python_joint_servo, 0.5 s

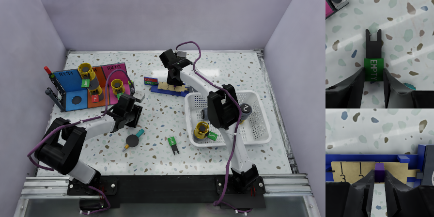R joints 31 137 120 -45 24 37, 490 -53 61, 56 -11 -82, -20 -98 0, 14. L joints -28 88 39 -2 -5 -4, 304 152 24, 57 -23 -79, -38 -92 -1, 31. Camera -165 19 967, 49 -1 -87, -1 -100 0
right.servo_j([0.550, 2.392, 2.092, -0.789, 0.417, 0.639])
right.gripper.move(0.014)
left.servo_j([-0.495, 1.542, 0.674, -0.037, -0.085, -0.068])
left.gripper.move(0.031)

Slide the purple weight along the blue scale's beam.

right.servo_j([0.550, 2.392, 2.092, -0.790, 0.417, 0.641])
right.gripper.move(0.008)
left.servo_j([-0.495, 1.567, 0.653, 0.046, -0.052, -0.046])
left.gripper.move(0.015)
